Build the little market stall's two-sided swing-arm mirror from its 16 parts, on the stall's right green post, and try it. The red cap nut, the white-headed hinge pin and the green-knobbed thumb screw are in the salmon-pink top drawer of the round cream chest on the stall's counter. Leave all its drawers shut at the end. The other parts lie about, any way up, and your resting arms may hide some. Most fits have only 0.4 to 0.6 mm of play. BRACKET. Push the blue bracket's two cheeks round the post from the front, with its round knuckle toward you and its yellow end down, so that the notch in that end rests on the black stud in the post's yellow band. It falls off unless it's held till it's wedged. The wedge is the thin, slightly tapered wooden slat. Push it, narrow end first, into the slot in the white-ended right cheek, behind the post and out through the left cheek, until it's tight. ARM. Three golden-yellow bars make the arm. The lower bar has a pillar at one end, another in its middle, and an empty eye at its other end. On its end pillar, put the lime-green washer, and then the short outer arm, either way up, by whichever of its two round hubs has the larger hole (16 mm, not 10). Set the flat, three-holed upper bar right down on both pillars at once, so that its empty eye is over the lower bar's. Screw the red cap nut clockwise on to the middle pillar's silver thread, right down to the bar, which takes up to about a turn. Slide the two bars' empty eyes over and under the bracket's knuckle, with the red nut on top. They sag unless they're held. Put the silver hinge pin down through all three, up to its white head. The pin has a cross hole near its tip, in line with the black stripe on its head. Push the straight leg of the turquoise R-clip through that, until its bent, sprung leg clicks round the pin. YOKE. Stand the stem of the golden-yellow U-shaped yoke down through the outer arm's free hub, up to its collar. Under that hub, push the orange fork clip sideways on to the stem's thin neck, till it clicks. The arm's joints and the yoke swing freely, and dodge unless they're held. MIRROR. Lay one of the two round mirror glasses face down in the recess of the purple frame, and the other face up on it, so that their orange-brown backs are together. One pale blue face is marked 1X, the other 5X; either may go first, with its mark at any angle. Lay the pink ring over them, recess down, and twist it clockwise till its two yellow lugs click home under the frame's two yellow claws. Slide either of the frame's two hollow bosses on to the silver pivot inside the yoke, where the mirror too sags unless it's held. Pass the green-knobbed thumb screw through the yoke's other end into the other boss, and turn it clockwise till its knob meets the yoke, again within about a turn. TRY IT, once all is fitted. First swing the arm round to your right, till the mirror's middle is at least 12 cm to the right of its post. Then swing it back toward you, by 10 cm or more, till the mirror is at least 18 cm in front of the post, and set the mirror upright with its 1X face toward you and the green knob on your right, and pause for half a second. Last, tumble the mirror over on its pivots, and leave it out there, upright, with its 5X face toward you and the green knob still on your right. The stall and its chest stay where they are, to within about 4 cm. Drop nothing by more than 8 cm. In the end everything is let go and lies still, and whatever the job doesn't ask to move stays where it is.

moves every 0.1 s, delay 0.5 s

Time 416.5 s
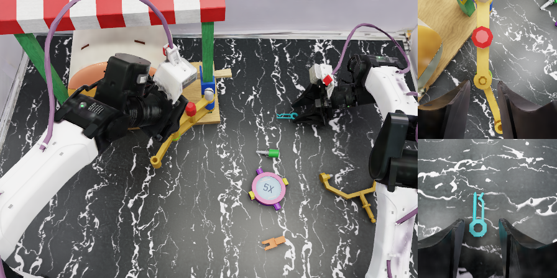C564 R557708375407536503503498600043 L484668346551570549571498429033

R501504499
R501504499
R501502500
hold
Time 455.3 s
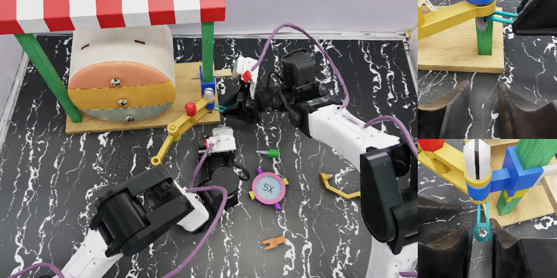C564 R510686365408532520519495598020 L504703357485500599599498515033

R501500495498498500490
R500500496
R499500496
R497500497
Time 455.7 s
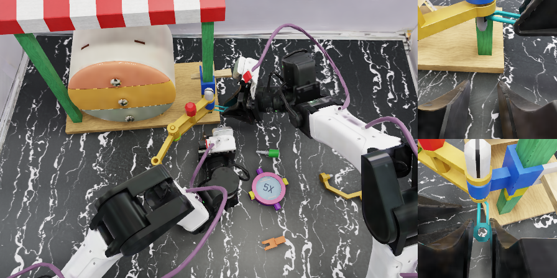C564 R511686364408533521520495598020 L504703357485500599599498515033

R498499500
R499498505
R499498506503502500490
R499498506503502500490
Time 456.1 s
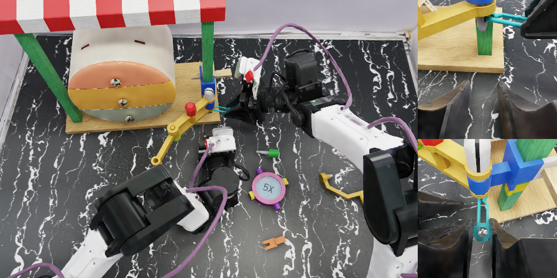C564 R512686364408534519520497598020 L504703357485500599599498515033

R499498506503502500490
R499498506503502500490
R499499506503502500490
R500499505
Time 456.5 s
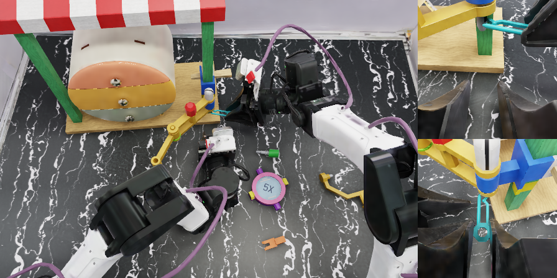C564 R512686362407533517518499598020 L504703357485500599599498515033

R500500504
R500500503
R501500503
R503500502
R504501500
R505501501
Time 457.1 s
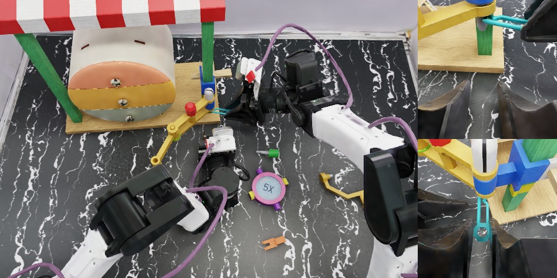C564 R512686363407533518518498598020 L504703357485500599599498515033

R505501502
R505501503
R504501502
R504501502
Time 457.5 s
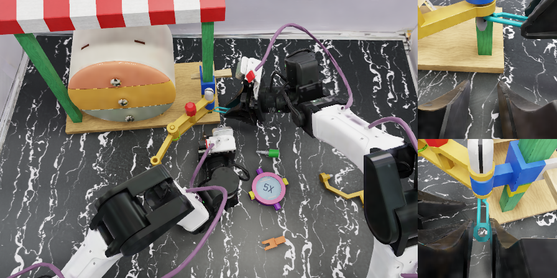C564 R512686364407533519519497598020 L504703357485500599599498515033

R503501501
R503501501
R503501501
R503501501
R503501501
R502501501
R502501501
R502501501
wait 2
R499501498
R499502497
R499503497
R499502498
R499502498
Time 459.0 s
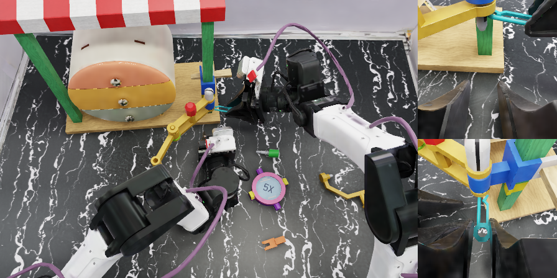C564 R513685364408533520519495598020 L504703357485500599599498515033

R499502498
R499501499
R499501499
hold
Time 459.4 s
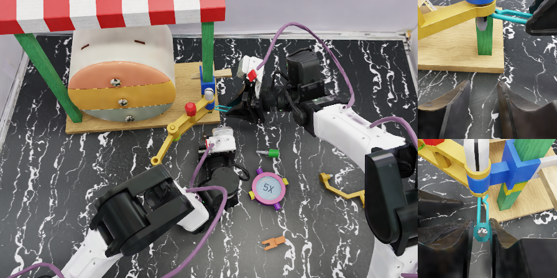C564 R513686364408533519519496598020 L504703357485500599599498515033

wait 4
R498501498
R497501498499499500490
R497502499
R498502500
R499502500
hold
hold
hold
R498501500
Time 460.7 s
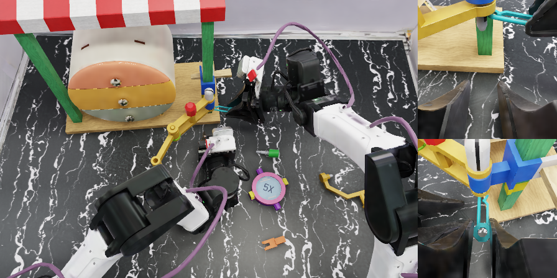C564 R512686364407533519519497598020 L504703357485500599599498515033

R497501501500499500490
R496501501
R495500500
R495500499
R496500499
R496500499
R497500499
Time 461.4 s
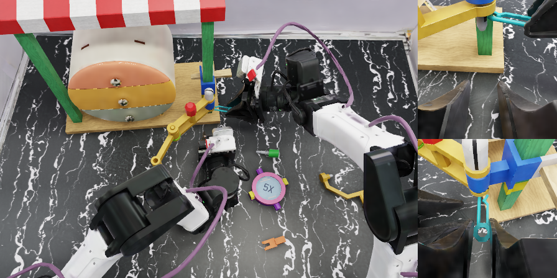C564 R512686365407533519519497598020 L504703357485500599599498515033

R497500499
R497500499
R498500499
hold
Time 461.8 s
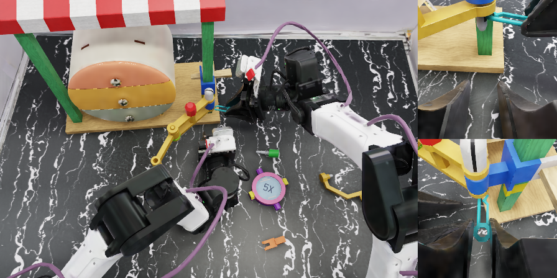C564 R512686365407533518518497598020 L504703357485500599599498515033

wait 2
R498500500
R496500500
R495500501
R494500501
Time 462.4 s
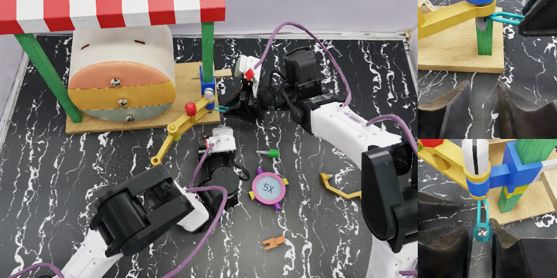C564 R511686365407533518518497598020 L504703357485500599599498515033

R493500501
R494500501
R494500501
R493500501
R492500501
R492500502
R492500501
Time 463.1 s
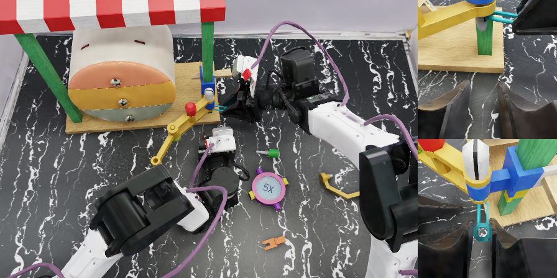C564 R510686365407533518517496598020 L504703357485500599599498515033

R493501502
R496501501
R497501501
hold
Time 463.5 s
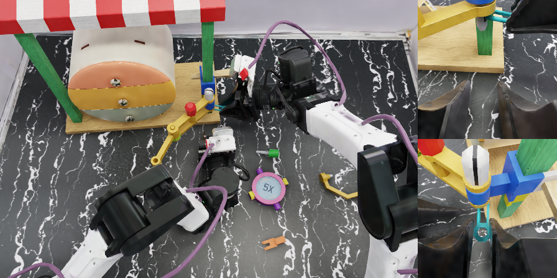C564 R508686365407533518517495598020 L504703357485500599599498515033

hold
hold
R500500501500500500514
R501500500501500500514
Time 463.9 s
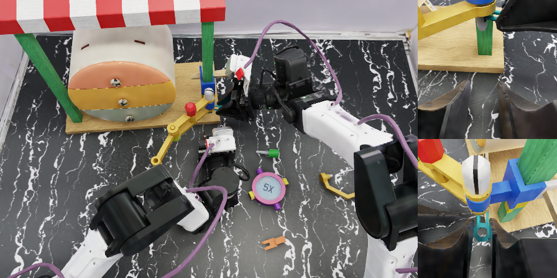C564 R507686365407533517517495598020 L504703357485500599599498515033

R502500500501500500513
R503499501
R510497501
R516495501
R522493500
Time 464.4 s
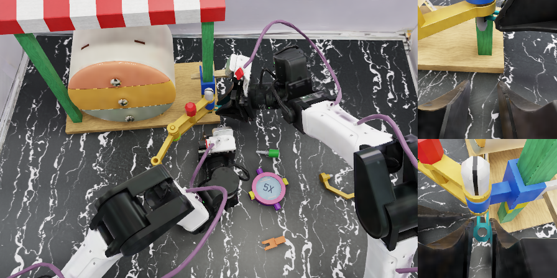C564 R506686365407533517517496598032 L504703357485500599599498515033

R524492497
R527490497
R523490496
R519487494
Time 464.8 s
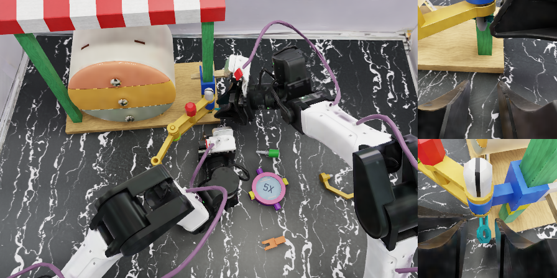C564 R506686365407533517517496599033 L504703357485500599599498515033

R517485492503499501500
R517484492503499501500
R520483493503499501500
R520483494503499501500
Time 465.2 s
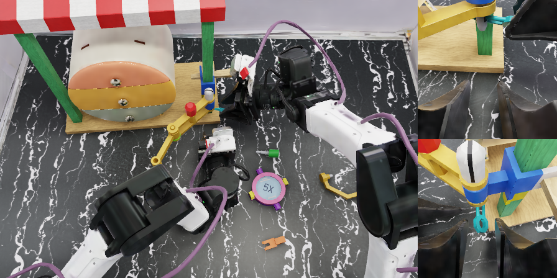C564 R510687366407534517518498598033 L504703357485500599599498515033

R519485494
R515486494
R512488493
R510488493
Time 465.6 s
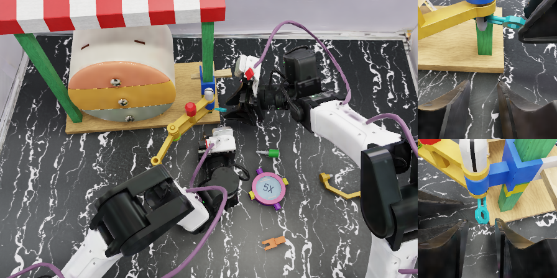C564 R512686365407534517517498598033 L504703357485500599599498515033

R510488494
R510488494
R510488494
R509488496
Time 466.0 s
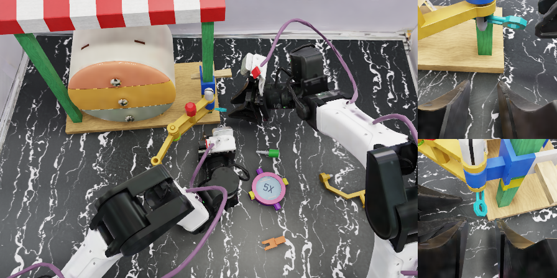C564 R514685365407533517517497599033 L504703357485500599599498515033

R506492498
R502498499
R500504498
R499506499
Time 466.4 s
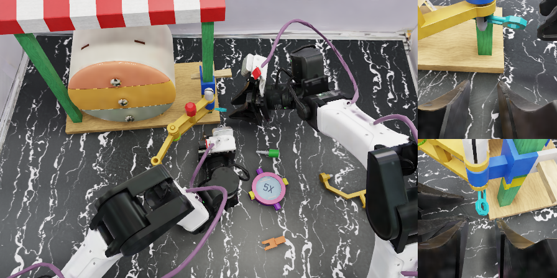C564 R515685364407533517517497599033 L504703357485500599599498515033

R499504500
R499503500
R499503501
R499503501
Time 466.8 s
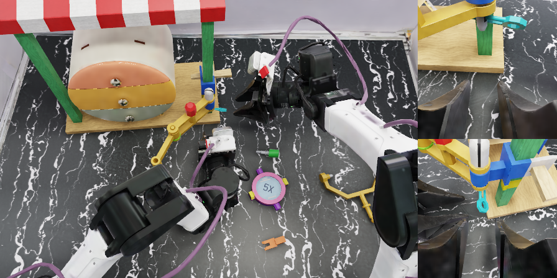C564 R517681364407532517516494598033 L504703357485500599599498515033

R499503501
R499502501
R499503501
R500502501
R500502501
R500502501
R500502501
R500502501
R500502501
R500502501
R521508488497506492500 L495491475498502500500
R542513475495511484500 L490482451496503500500
R561518462493516476500 L484472431495503500500
R572511459494519472500 L489459425497503496500
R575507461496519470500 L485459426496503495500
R575513459494518469500 L475468428493501498500
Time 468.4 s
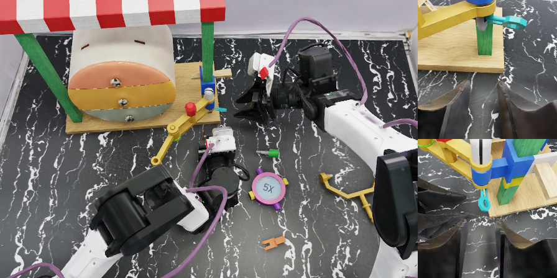C564 R517682363407533517516495599033 L504703357485501599599499515033

R577521455490515467500 L458473440489502502500
R578526452487512466500 L445474450485504504500
R579525450485509466500 L430478461481506507500
R579523448484507465500 L424483466478508509500
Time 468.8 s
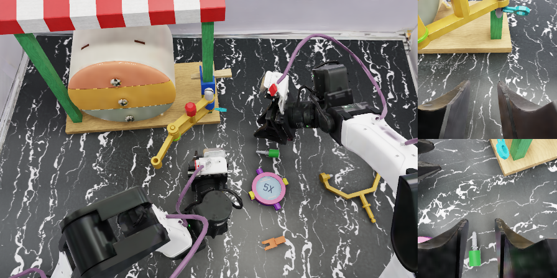C564 R534687351420553527531500595033 L500692335492505600600498508033

R579521445483506465500 L424492468476510512500
R579520444482505465500 L426501468475512516500
R558513457487503474500 L436506467474514517500
R538506471491501482500 L444503468474515516500
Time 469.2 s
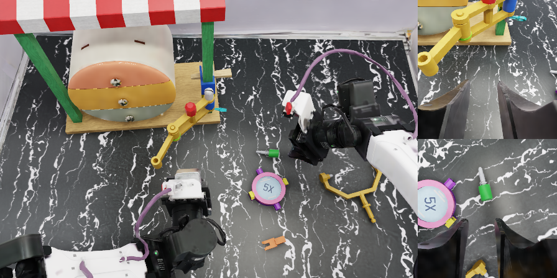C564 R554693339442576529544499590033 L488675319499513599599490502033

R519499484496499490500 L448492469476515513500
R511496490499499494500 L448488468476516512500
R507496491499499496500 L448486465476518511500
R506495492500499497500 L450483463476521509500
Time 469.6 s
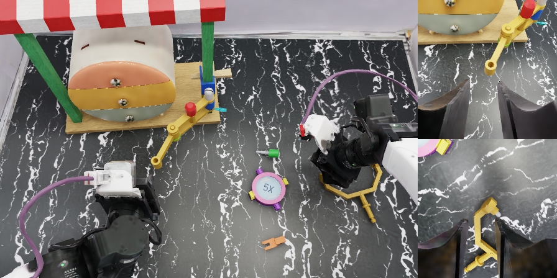C564 R572699327465592519549501587033 L467666313505524597599489498033

R505496493 L475491469481522506500
R503498495 L503500477487524503500
R502500497 L526508486490527500500
R501501498 L523507493494520500500
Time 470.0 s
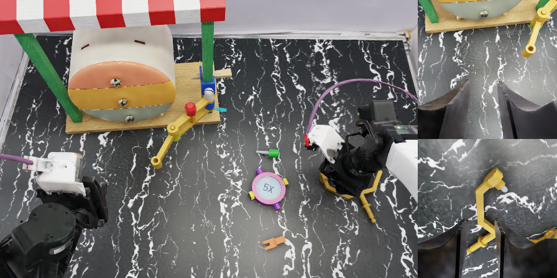C564 R577701323474596514550500587033 L444658307506543590600495495033

L513501497497511500500
L509497499499507500500
L506497500500505500500
L504496501500504500500
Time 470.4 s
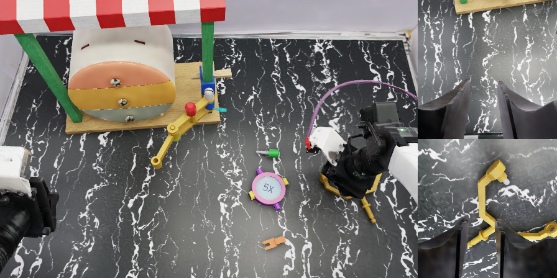C564 R578699321476596514549499587033 L434655301510555583599500488033

L502495501
L501496501
L500498501
hold
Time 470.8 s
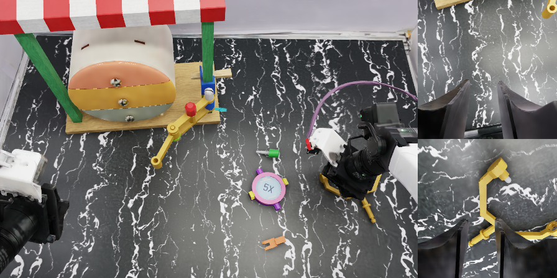C564 R579699321476596514549500587033 L436656299517558580598499480033

hold
R498509502
R496517502500500499500
R496517503
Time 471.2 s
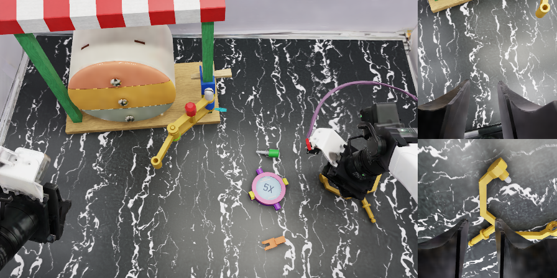C564 R579699321476596514549500587033 L437655300519557580597499477033

R495519506
R496518508
R495518508
R495517507
R495515508
R495514507
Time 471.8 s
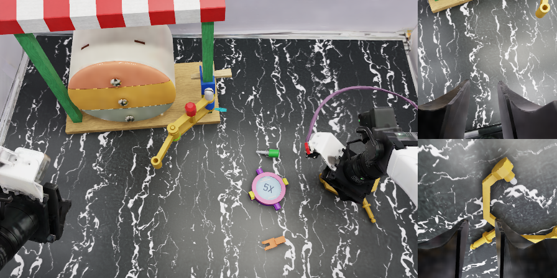C564 R579703320476596513549500587033 L437655300519557580597499477033

R495514506
R495514506
R495513506
R496510506
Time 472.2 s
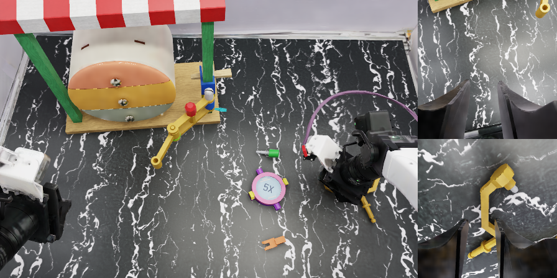C564 R578707321476596513549500587033 L437655300519557580597499477033

R496508505
R496506504
R497505503
R497505502
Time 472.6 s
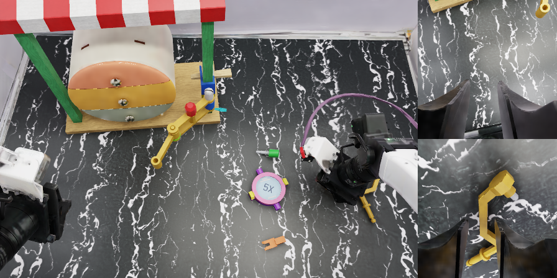C564 R578710321476596513549500587033 L437655300519557580597499477033

R497505502
R497505502
R498503502
R499501501
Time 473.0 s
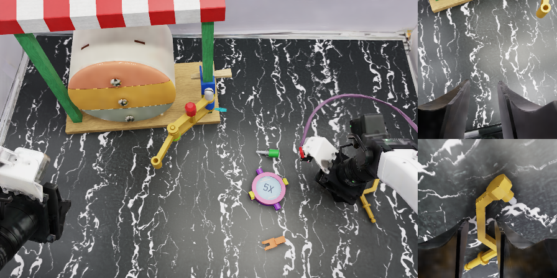C564 R578710322476596514549499587033 L437655300519557580597500477033

hold
hold
hold
hold
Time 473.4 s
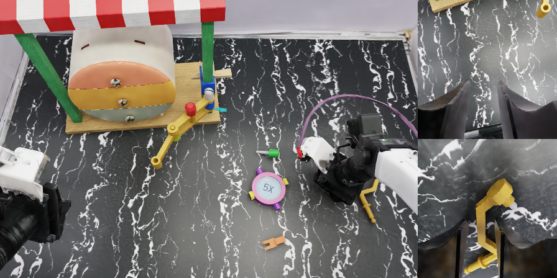C564 R577712322477596514549499587033 L437655300519557580597500477033

R500500500501500500467
R500500500501500500467
R500499500501500500479
R500500499500499500492
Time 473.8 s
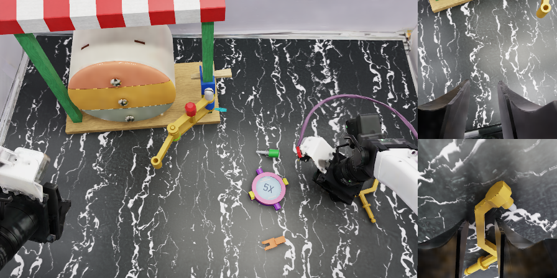C564 R577712322477596514549499587033 L437655300519557580597500477033

R500499499500499500492
R500499499500500500492
hold
hold
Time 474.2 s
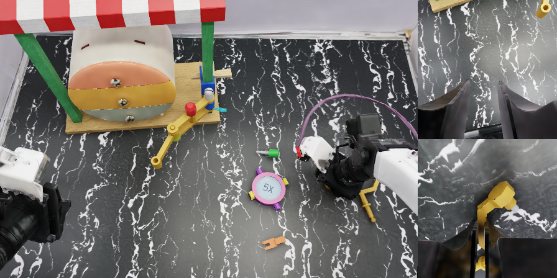C564 R577712322478596514549499587009 L437655300519557580597500477033

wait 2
R500485499
R500470499
R491456496500498500492
R482445497501497500492
R459456490502494500492
R441473478500493500492
R429489468497493500492
R427496466497495500492
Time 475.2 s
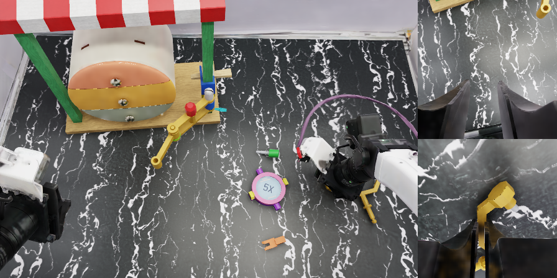C564 R577708321478597512549500587009 L437655300519557580597500477033

R429499467497497500492
R430499471499498500492
R427499475500499500492
R424498480501499501492
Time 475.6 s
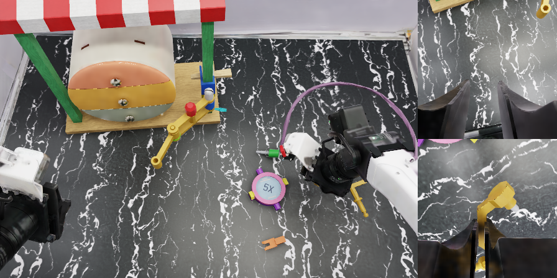C564 R559698317475596513537497593009 L437655300519557580597500477033

R431496490503500502492
R441494496504501503492
R451494499504502503492
R455494499503501502492
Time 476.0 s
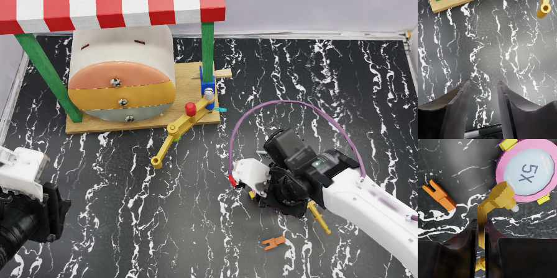C564 R537699304476597505525501597009 L437655300519557580597500477033

R453495497503500502492
R452495495502499502492
R453495494502499502492
R455495493502499502492
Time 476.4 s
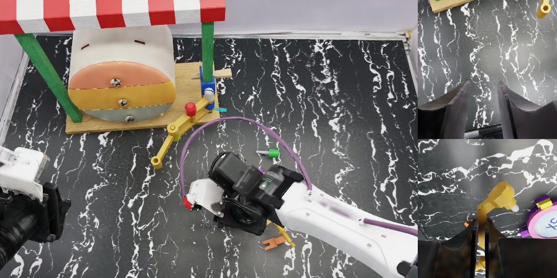C564 R519699298476597503520502598009 L437655300519557580597500477033

R456496493502498501492
R457496492501498501492
R457496491501498500492
R458497490501498500492
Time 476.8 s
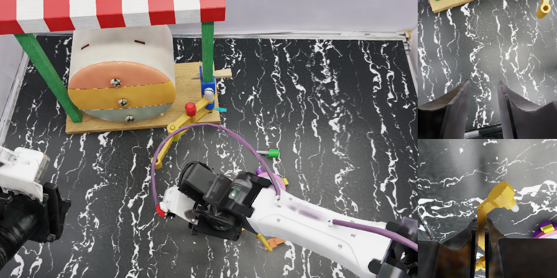C564 R506700295475597502515502599009 L437655300519557580597500477033

R446497485501496500492
R435497479501494500492
R436503480501495500492
R446509481501495499492
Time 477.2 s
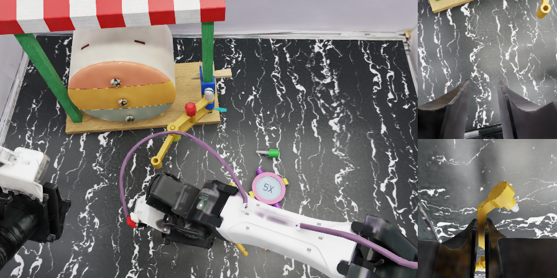C564 R493700291473596501510501599009 L437655300519557580597500477033

R472516490
R488520500501501497492
R498514505501503498492
R498507507501503500492
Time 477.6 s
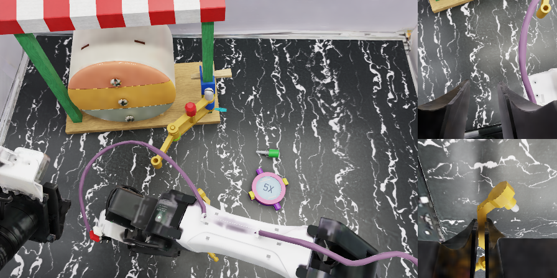C564 R473700285472596500502501600009 L437655300519557580597499477033

R497505507
R496504507
R495503506
R495503506
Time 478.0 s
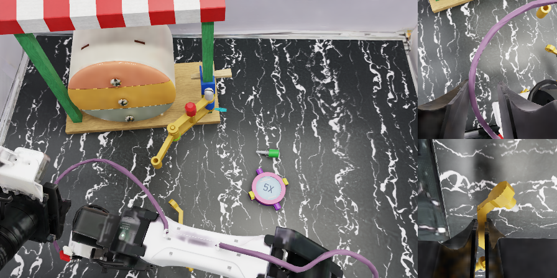C564 R467705281474597498499502600009 L437655300519557580597499477033

R495502506
R496502504
R497501503
R497498503
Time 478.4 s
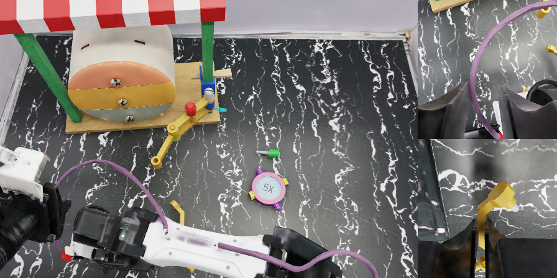C564 R467705281475597498499502600009 L437655300519557580597499477033

R497496502
R497496502
R498496502
R498497502
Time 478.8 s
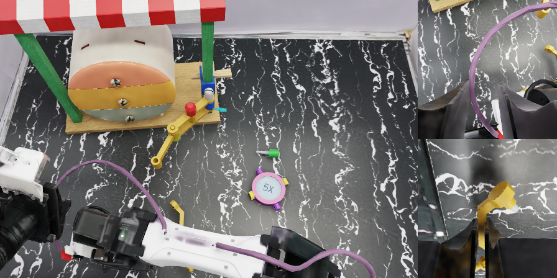C564 R466707282475597499500501600009 L437655300519557580597499477033

R499498501
hold
hold
hold
hold
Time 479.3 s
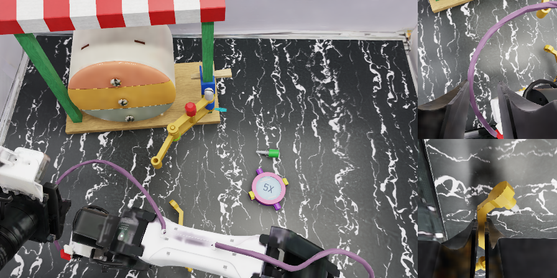C564 R466706282474597499500501600009 L437655300519557580597499477033

R501504500
R501508500
R501508500
R502512499500501499492
R504515499
R506516498500501497492
R507518498500500496492
